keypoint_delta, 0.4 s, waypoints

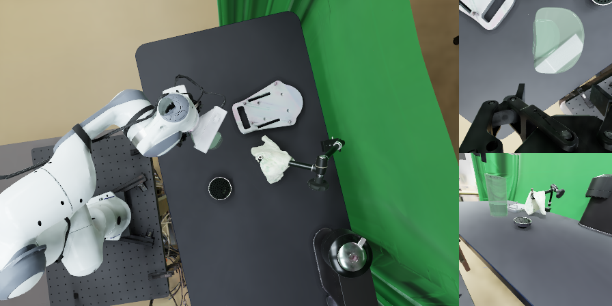R -130 1116 136, 0 100 1, -47 0 -88, 84. Camera 1379, 0 100 4, 100 0 0

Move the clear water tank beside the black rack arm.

R509572494498500496501499505
